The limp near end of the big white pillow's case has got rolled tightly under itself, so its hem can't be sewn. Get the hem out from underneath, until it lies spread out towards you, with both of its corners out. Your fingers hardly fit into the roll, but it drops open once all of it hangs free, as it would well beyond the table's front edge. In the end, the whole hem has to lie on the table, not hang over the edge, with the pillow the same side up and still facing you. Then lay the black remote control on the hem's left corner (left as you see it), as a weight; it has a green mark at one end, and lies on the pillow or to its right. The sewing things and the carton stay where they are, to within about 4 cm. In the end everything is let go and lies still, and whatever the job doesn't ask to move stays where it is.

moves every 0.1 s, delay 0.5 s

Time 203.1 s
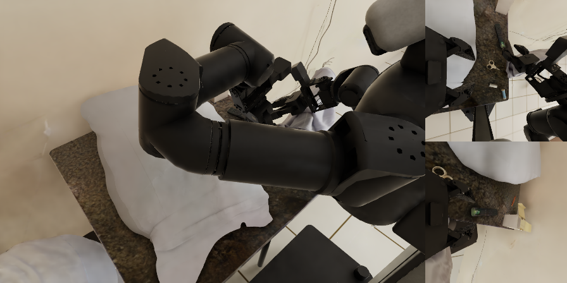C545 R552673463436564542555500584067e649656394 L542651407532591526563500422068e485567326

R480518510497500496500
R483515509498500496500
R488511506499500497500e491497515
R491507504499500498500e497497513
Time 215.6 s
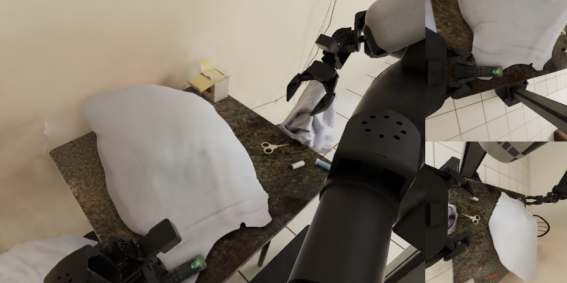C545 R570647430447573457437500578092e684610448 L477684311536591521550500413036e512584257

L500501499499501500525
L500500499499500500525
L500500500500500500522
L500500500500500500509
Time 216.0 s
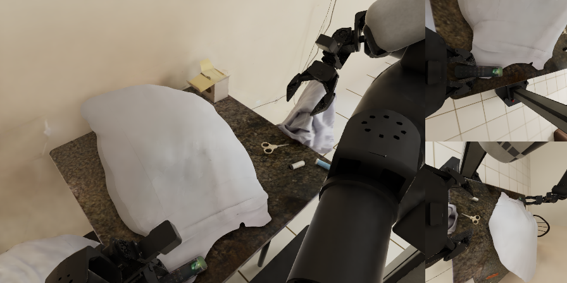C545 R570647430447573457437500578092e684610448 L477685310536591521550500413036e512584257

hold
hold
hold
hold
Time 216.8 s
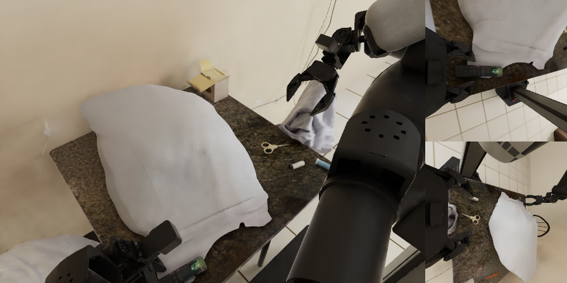C545 R570647430447573457437500578092e684610448 L477685310536591520550500413059e512584257

L491462499501500501516
L488453497501500501516
L485454497502500502524
L486460497502500502517
L490471498501500501515e500489500
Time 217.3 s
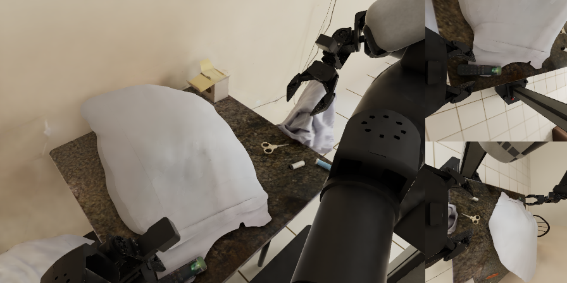C545 R570647430447573457437500578092e684610448 L477680309537591519549498413059e513584256

L492480499501499501509e499488501
L496491498499500501505
L499497499
hold
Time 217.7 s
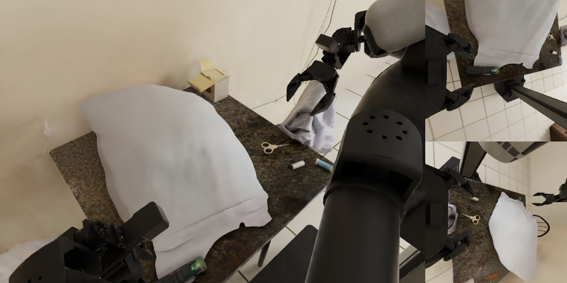C545 R570647430447573457437500578092e684610448 L473663307537591520549499413080e517582253

hold
hold
hold
hold
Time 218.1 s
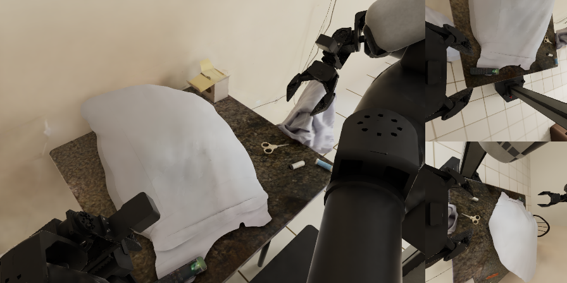C545 R570647430447573457437500578092e684610448 L471657307536591520550500413092e517579253

hold
hold
hold
hold
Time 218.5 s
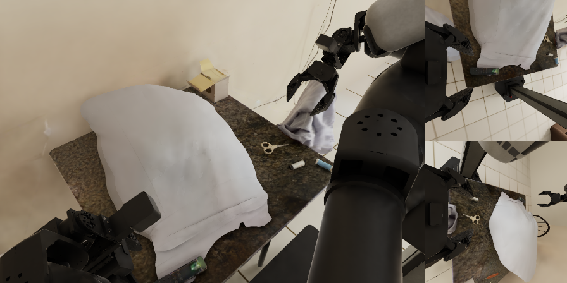C545 R570647430447573457437500578092e684610448 L471657307536591520549500413092e517579253

hold
hold
hold
hold
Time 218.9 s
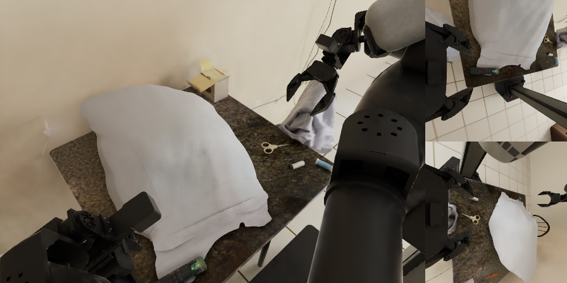C545 R570647430447573457437500578092e684610448 L471656307536591520549500413092e517579253

done
